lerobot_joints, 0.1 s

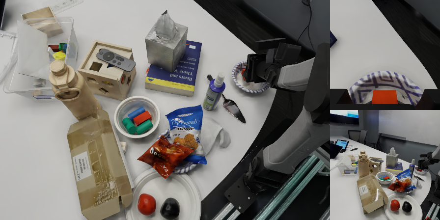R joints -55 102 42 20 -20 -16, 267 -301 28, 68 -38 -62, -50 -87 -1, 38. Camera 102 268 701, 34 -29 -89, -64 -77 0
{"j1.pos": -55.1, "j2.pos": 102.4, "j3.pos": 41.7, "j4.pos": 19.5, "j5.pos": -20.1, "j6.pos": -15.9, "grip.pos": 51}

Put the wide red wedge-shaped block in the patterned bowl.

{"j1.pos": -55.3, "j2.pos": 103.5, "j3.pos": 41.2, "j4.pos": 21.9, "j5.pos": -20.6, "j6.pos": -16.0, "grip.pos": 38}
